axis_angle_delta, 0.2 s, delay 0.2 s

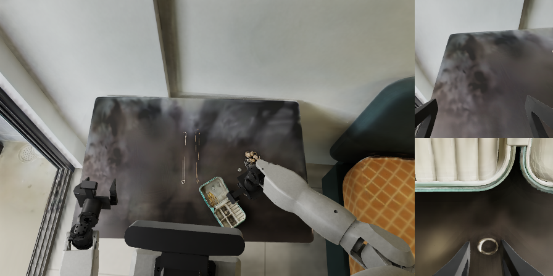R 456 -173 13, -6 9 -99, 78 63 1, 29. L 412 346 160, 94 2 -34, 1 -100 -4, 89. Camera 63 -33 1276, 44 2 -90, 7 -100 1

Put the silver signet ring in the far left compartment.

right position: 0.0 0.0 0.0; rotation: 0.05 0.07 1.00 0.5; gripper: 0.0
left position: 0.0 0.0 0.0
